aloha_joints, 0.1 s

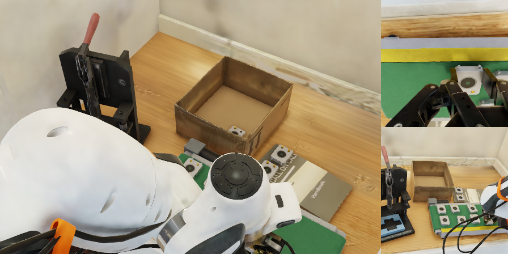R joints -38 26 17 -128 -4 168 -21, 576 -197 75, 28 1 -96, -4 100 0, 37. Camera 149 -369 899, 54 40 -74, 59 -81 0
[-0.670, 0.453, 0.299, -2.237, -0.077, 2.936, -0.369, 0.42]

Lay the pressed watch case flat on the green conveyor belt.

[-0.678, 0.493, 0.307, -2.199, -0.076, 2.958, -0.387, 0.23]
